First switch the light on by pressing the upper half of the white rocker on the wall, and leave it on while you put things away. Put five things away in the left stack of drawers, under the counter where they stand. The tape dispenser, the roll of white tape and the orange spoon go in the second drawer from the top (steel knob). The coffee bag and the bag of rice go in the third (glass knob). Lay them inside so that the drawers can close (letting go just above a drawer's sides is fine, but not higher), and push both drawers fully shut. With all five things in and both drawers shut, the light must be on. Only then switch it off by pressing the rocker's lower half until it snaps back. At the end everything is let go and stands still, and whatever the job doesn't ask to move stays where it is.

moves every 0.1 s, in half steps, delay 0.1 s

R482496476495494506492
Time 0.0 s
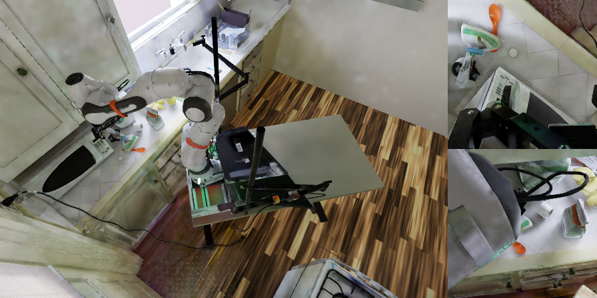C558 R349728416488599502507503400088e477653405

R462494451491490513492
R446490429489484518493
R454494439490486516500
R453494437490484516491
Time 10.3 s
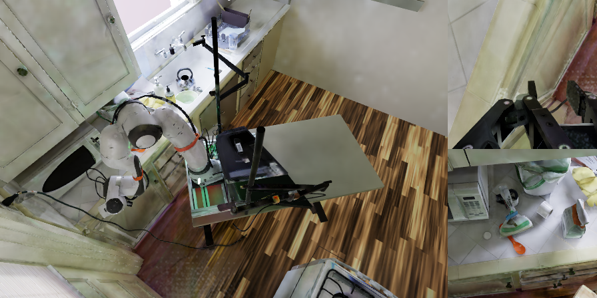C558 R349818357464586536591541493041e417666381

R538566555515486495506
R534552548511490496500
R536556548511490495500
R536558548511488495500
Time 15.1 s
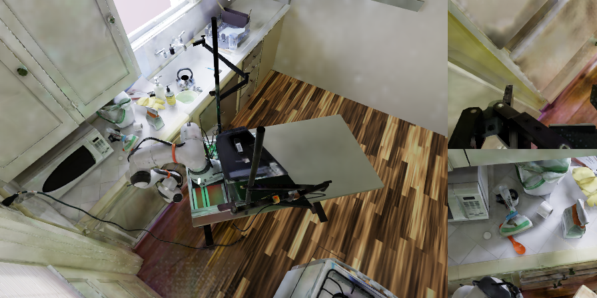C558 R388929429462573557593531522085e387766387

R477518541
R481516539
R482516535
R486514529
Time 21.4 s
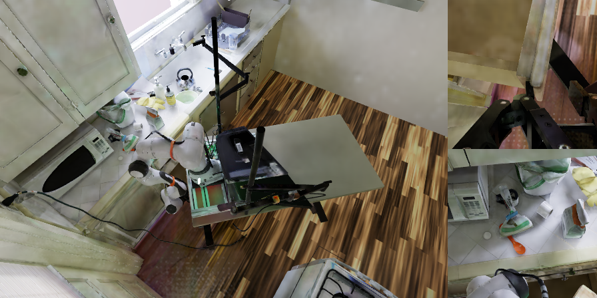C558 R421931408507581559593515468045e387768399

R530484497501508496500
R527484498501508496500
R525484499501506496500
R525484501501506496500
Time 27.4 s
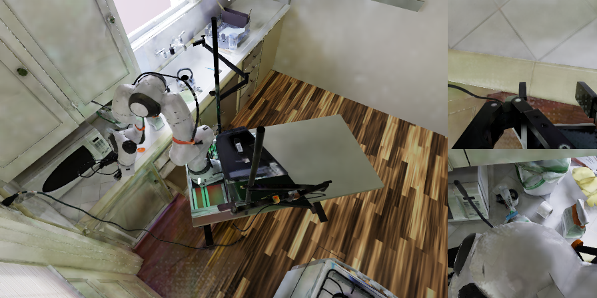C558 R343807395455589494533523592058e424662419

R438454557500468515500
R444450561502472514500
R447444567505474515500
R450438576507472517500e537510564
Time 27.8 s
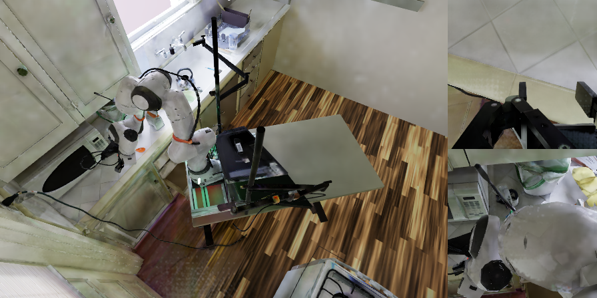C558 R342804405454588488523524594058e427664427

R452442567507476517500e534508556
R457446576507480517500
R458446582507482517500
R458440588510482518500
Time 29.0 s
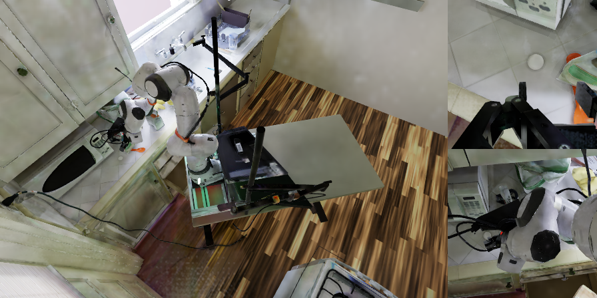C558 R343793436447585493515518597058e441664439

R458448593514502519500
R456448587514502519500e537506524
R455450579514504519500
R457454576515504516500
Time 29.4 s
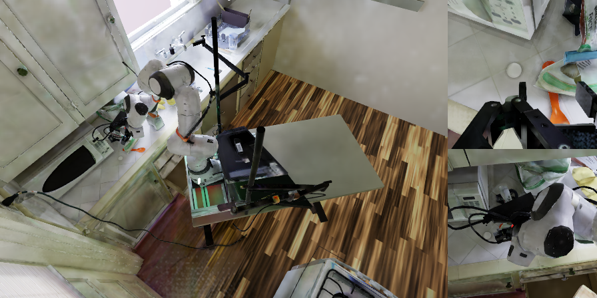C558 R343789446444583497519516597058e445664441

R461460571515504514500
R463460562515502514500e524504516
R461460556515500514500e523504514
R463462551514500512500
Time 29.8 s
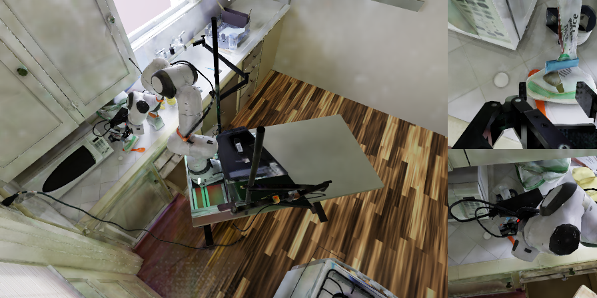C558 R342788452442581501523515596058e447664442

R467466550514500510500
R467466548514500510500
R467464550514500510500
R466464546514498510500
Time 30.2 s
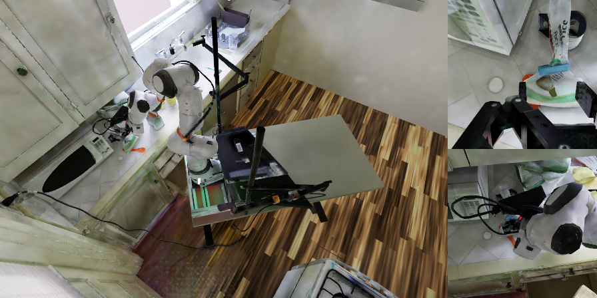C558 R342787454441581503525515596058e449664442

R467464542514498510500
R466466538514496510500
R465466536514496510500
R466468533511496509500
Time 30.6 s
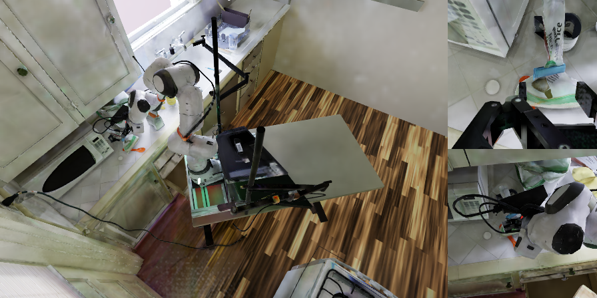C558 R342787456441580504526514596058e449664442

R468468533511494509500
R472472530509496508500
R477478522506496506500
R486488510
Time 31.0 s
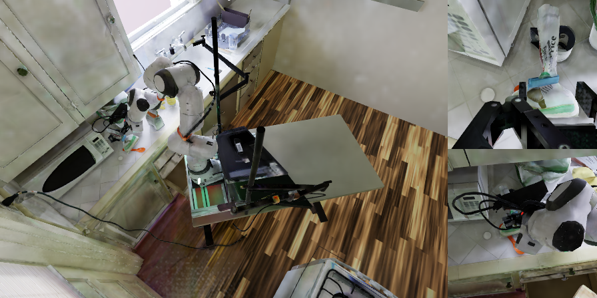C558 R339783459438578507524511597058e450664443

R494496502
hold
hold
hold
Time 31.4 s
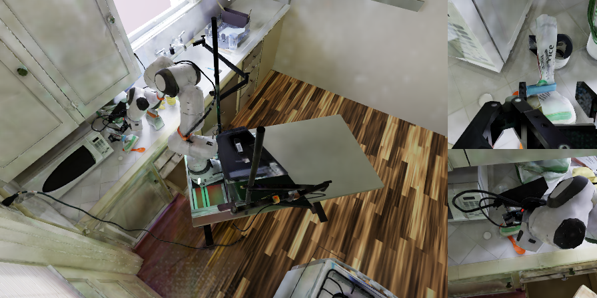C558 R338783460437577506523511597058e450665444

hold
hold
R481516506503502501500
R460532514504502501500
R440548516505502503500
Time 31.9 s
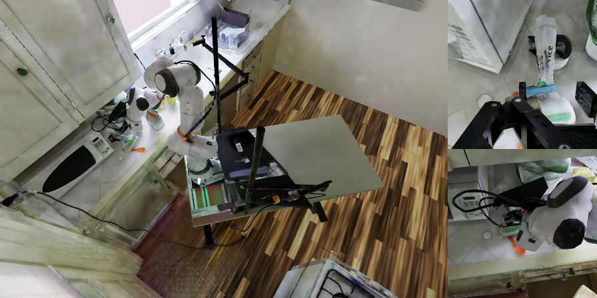C558 R336784461437577509524509597058e449666445

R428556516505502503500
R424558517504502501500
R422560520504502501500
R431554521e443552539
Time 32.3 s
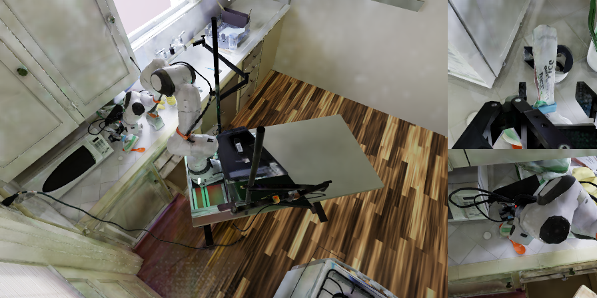C558 R326791464436576513526505596058e442671450

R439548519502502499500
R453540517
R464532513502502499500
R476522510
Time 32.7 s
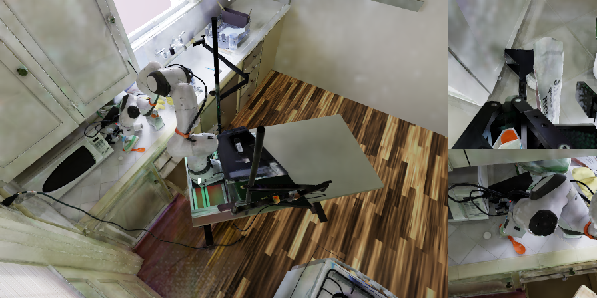C558 R319797466436575515527504596058e436676454

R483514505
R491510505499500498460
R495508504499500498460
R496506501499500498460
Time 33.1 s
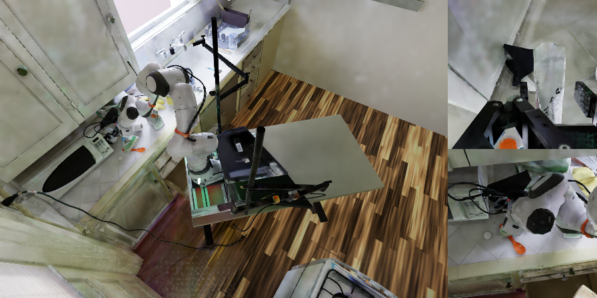C558 R317798467436575515527504596046e435678455

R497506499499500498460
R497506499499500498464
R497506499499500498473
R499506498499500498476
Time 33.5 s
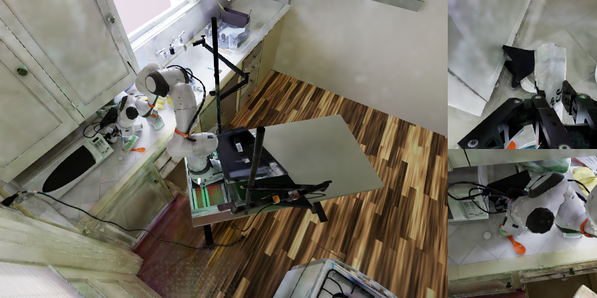C558 R317798467436575516527503596024e434678455

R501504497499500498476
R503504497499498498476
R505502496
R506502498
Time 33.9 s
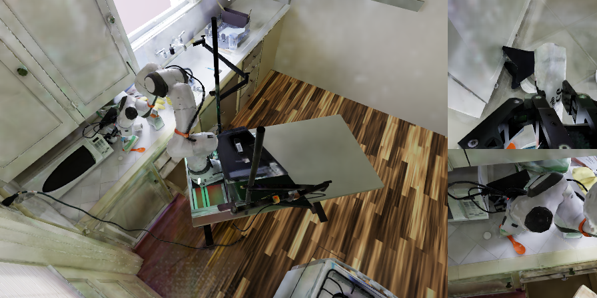C558 R316799467436576515527503596024e433678454

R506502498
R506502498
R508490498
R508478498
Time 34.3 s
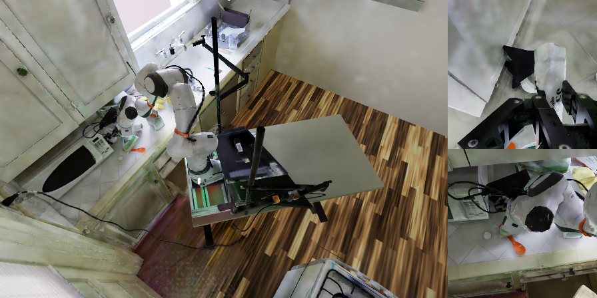C558 R316799467436576515526503596024e433678454

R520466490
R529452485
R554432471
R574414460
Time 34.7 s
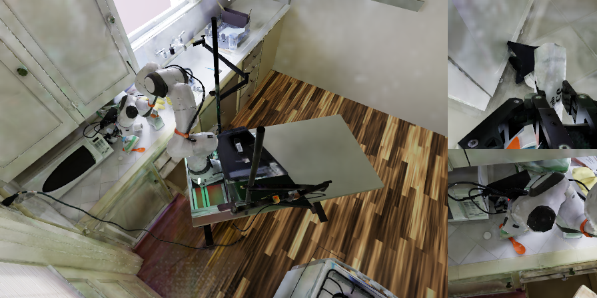C558 R319796464437576512525505597024e435676452

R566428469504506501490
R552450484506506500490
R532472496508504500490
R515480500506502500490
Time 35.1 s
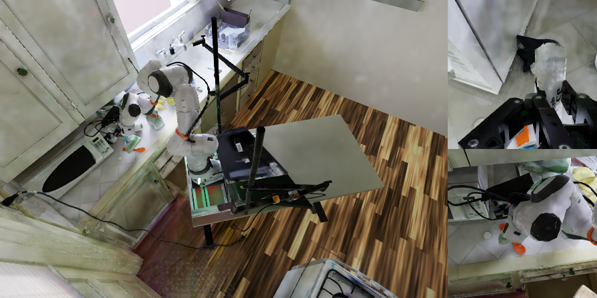C558 R326789460437577513526506596024e441669447

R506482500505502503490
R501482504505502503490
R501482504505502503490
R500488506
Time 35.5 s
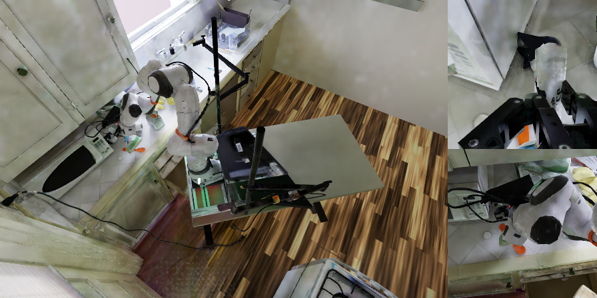C558 R327788460437576513526505596024e441668445

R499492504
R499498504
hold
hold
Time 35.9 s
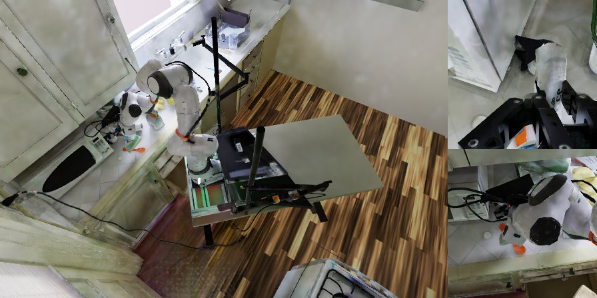C558 R327787460437576515527503596024e442666444

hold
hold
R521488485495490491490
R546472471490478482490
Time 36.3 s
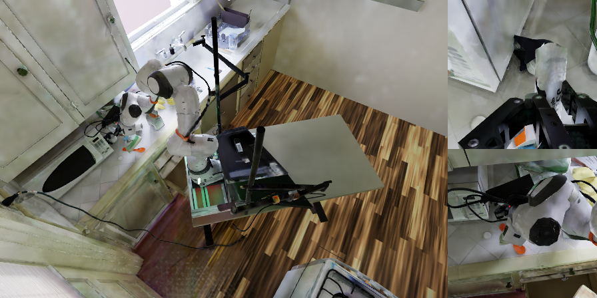C558 R328787460437576515526503596023e441666442

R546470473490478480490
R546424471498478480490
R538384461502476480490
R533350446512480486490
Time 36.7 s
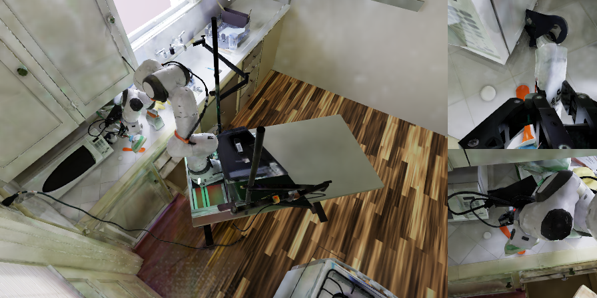C558 R337784455446584502515507599023e439661432

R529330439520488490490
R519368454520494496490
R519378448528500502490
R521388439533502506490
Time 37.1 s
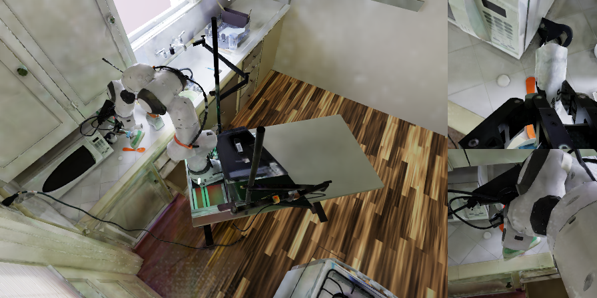C558 R339762447448585508510497599023e441655410

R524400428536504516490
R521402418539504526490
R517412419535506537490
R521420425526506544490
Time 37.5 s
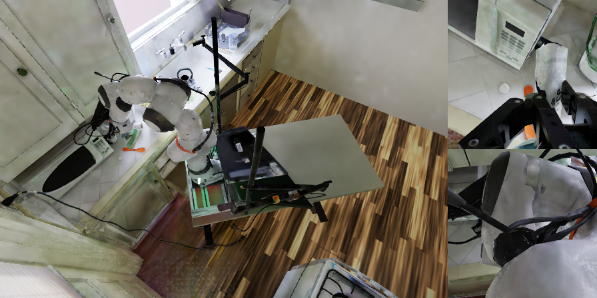C558 R340749435441577522512481598023e453653390

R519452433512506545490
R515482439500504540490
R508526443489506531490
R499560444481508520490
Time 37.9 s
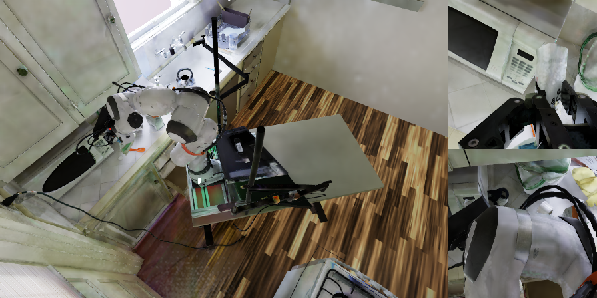C558 R341743425426561527519481596023e470653384

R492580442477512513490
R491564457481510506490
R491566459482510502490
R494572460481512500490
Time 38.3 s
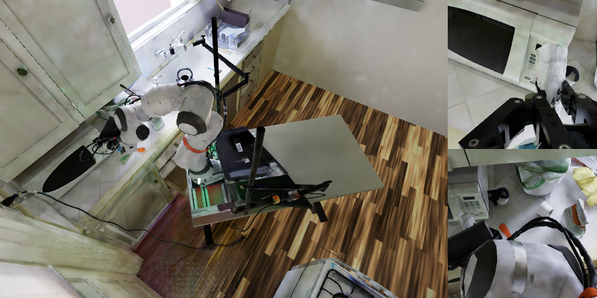C558 R342752417423559525525491596023e474653391

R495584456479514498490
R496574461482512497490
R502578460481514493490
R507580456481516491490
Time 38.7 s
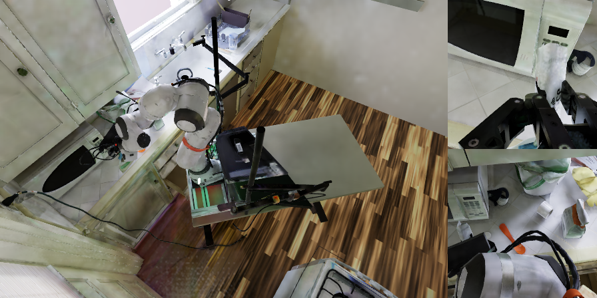C558 R342762412424560525531500595023e470652394

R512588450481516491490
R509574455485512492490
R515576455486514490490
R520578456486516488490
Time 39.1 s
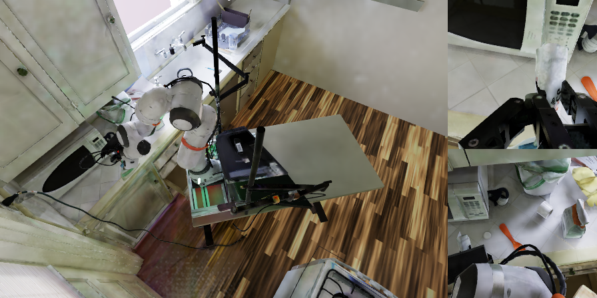C558 R345772406428565525538507592023e464651395

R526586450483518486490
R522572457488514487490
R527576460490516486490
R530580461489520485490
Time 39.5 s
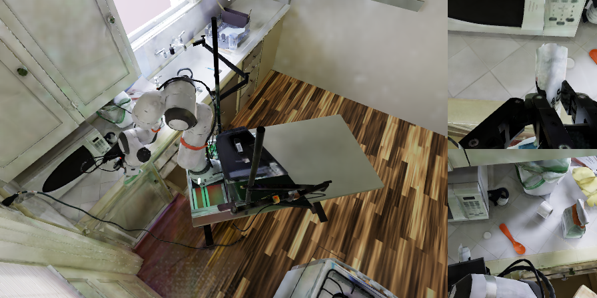C558 R349782400433570526546511588023e459651395

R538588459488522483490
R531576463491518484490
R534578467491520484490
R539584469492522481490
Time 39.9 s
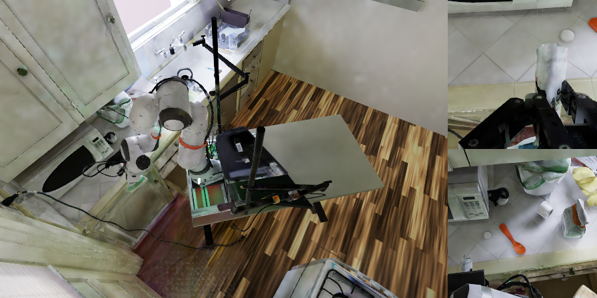C558 R354791396440575529556513582023e452652394

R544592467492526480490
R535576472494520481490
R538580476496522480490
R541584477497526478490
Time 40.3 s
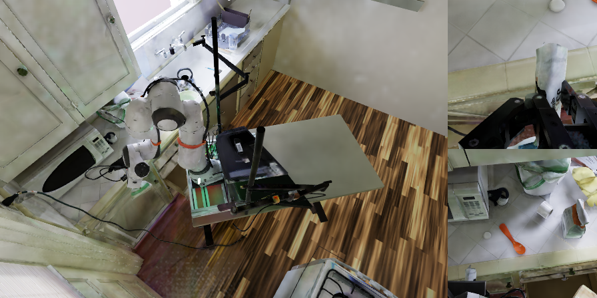C558 R360801393449580533566512574023e444653395

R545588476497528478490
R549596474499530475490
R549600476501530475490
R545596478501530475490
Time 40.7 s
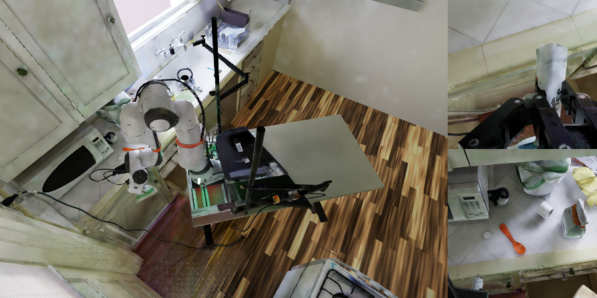C558 R368811392462583540578506563023e435656395

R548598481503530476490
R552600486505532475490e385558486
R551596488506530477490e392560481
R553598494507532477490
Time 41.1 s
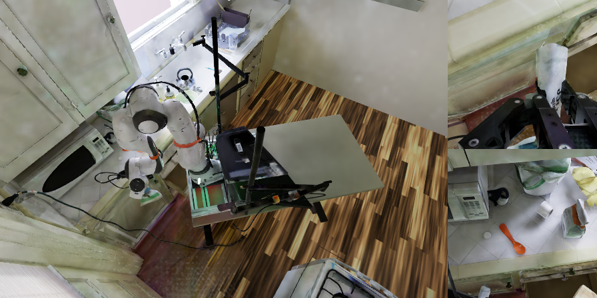C558 R375823391476585546587498549023e422661394

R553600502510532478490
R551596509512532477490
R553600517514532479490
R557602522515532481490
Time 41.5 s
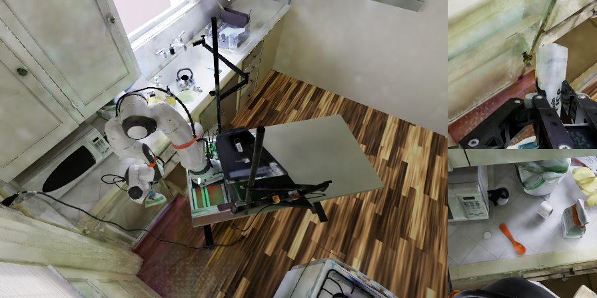C558 R382833392490584553594490534023e410669393

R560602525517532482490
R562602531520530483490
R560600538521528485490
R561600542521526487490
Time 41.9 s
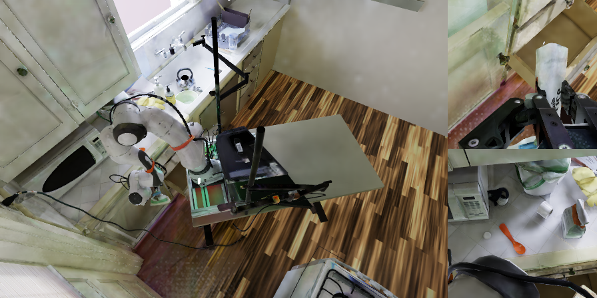C558 R390844397502580560597485517023e399680391

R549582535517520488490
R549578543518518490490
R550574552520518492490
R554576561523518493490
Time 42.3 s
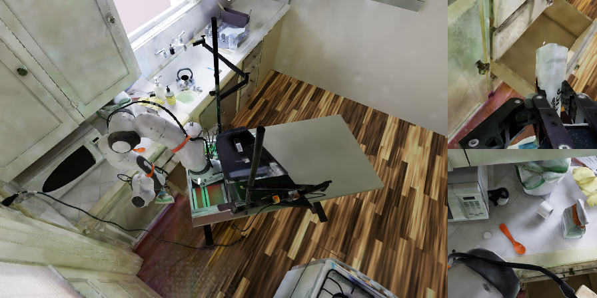C558 R395854402510575565598483505023e391691390

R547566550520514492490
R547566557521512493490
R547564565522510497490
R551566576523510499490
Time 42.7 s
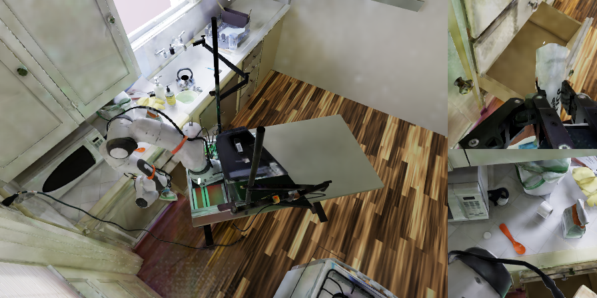C558 R401862410515570570599484495023e386701389

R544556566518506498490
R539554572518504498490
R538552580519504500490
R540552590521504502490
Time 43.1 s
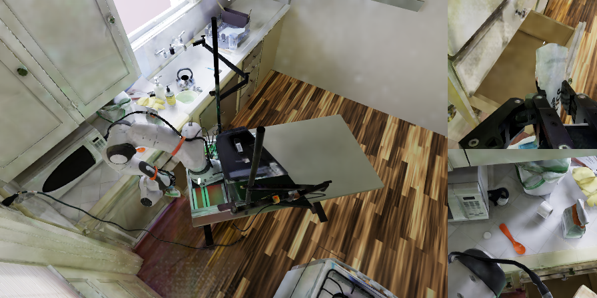C558 R406868418518565574598488487023e383709389

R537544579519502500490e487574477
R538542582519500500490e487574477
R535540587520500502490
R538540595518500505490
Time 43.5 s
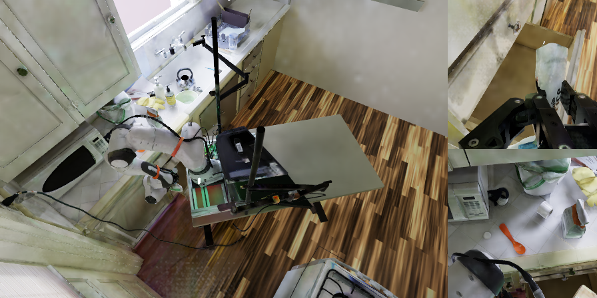C558 R410872429519559578598493482023e381717388

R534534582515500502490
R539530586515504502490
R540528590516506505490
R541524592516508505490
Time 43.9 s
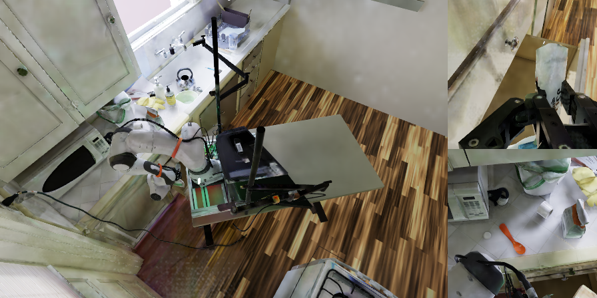C558 R413875440519554582598500478023e380724389

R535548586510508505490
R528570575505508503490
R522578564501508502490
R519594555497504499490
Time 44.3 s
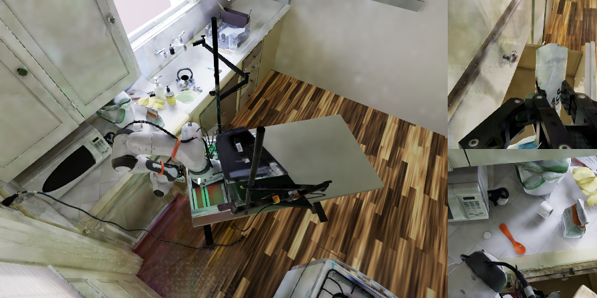C558 R414881449520552583596507473023e379731391

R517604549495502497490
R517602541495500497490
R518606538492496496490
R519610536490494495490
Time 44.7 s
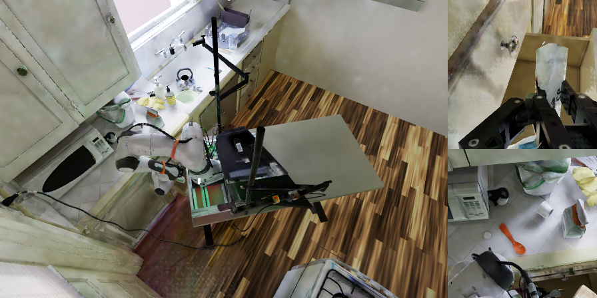C558 R414893452520555581595509470023e379741395

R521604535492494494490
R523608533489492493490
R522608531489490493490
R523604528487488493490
